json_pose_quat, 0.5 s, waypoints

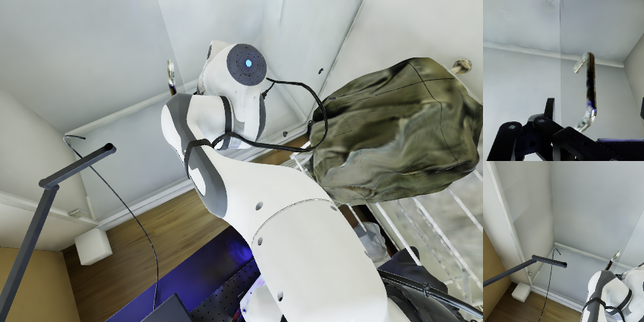R 568 -122 381, 55 2 -84, -3 100 0, 88. Camera 154 63 1000, 29 -23 -93, -62 -78 0
{"arm": {"position": [0.568, -0.122, 0.381], "rotation": [0.286, -0.015, 0.958, 0.004], "gripper": 0.088}}

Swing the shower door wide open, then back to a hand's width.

{"arm": {"position": [0.628, -0.107, 0.342], "rotation": [0.285, -0.006, 0.958, 0.026], "gripper": 0.073}}
